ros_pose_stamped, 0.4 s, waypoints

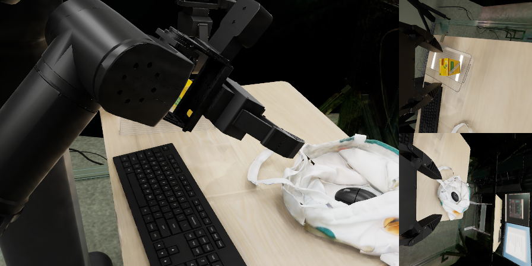R 367 -215 229, 79 15 -59, 17 -99 -3, 94. L 341 282 138, -18 -4 -98, 20 -98 0, 86. Camera 102 -702 553, 23 83 -51, 96 -27 0
right_pose: {position: {x: 0.3667, y: -0.2151, z: 0.2295}, orientation: {x: -0.888, y: -0.067, z: -0.451, w: 0.051}}
right_gripper: {position: 0.0944}
left_pose: {position: {x: 0.3410, y: 0.2821, z: 0.1383}, orientation: {x: 0.990, y: 0.102, z: -0.092, w: 0.009}}
left_gripper: {position: 0.0860}

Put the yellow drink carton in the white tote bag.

left_pose: {position: {x: 0.3325, y: 0.2811, z: 0.0794}, orientation: {x: 0.989, y: 0.110, z: -0.095, w: 0.009}}
left_gripper: {position: 0.0824}
